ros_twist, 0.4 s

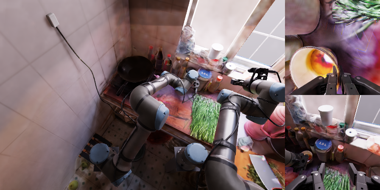R 380 -553 1141, 75 -9 -66, -11 -99 1, 53. L 566 -334 784, 26 -7 -96, -93 24 -27, 8. Camera -157 40 1809, 54 -1 -84, 0 -100 1

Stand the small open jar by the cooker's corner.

right_twist: {linear: {x: 0.000, y: 0.000, z: 0.000}, angular: {x: 0.00, y: 0.00, z: 0.00}}
right_gripper: {position: 0.053}
left_twist: {linear: {x: -0.029, y: 0.062, z: 0.101}, angular: {x: 0.00, y: 0.00, z: 0.00}}
left_gripper: {position: 0.000}
